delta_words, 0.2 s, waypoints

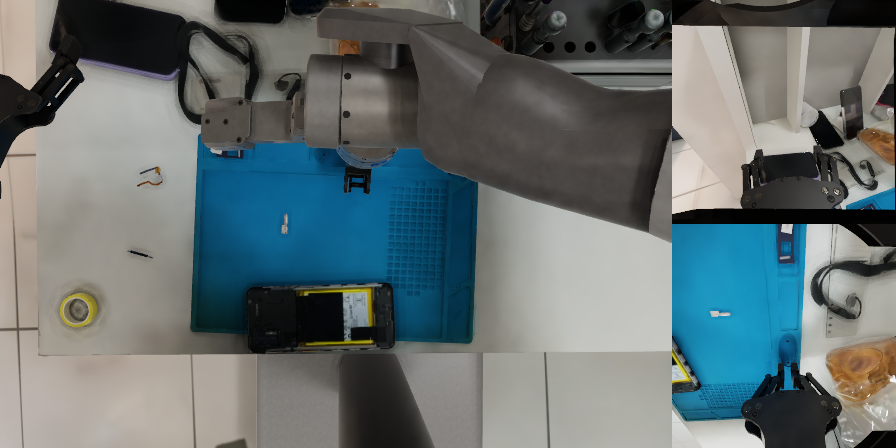R 18 597 72, 0 100 0, 4 0 100, 10. L -267 458 154, 25 29 92, 97 -4 -25, 72. Camera 618, -1 100 -1, 100 1 0

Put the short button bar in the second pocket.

R right 14 up 18 near 1 ccw 5
